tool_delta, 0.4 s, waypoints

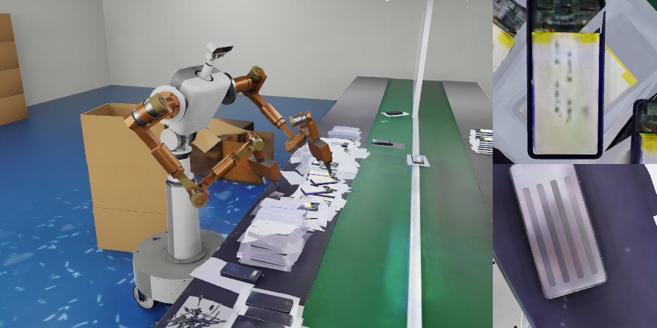R 117 792 1895, 34 90 28, 65 -1 -76, 84. L 379 732 1949, 34 93 9, 28 -1 -96, 84. Base. Camera 896, 0 34 94, 100 0 0

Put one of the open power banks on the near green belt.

R394531449519496535500 L499500501500500500499 B500500503
